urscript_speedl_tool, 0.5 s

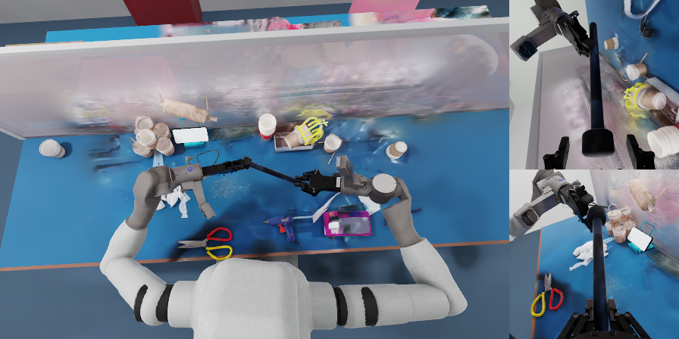R 129 848 206, -95 27 15, 22 26 94, 17. L -52 801 251, 94 24 26, -27 96 8, 70. Camera 1119, -2 96 28, 100 2 0

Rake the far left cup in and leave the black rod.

speedl(in_tool([0.000, 0.000, 0.000, 0.00, 0.00, 0.00]), a=5) # right
rq_move(255) # right
speedl(in_tool([-0.001, -0.001, 0.015, 0.00, 0.00, 0.00]), a=5) # left
rq_move(0) # left
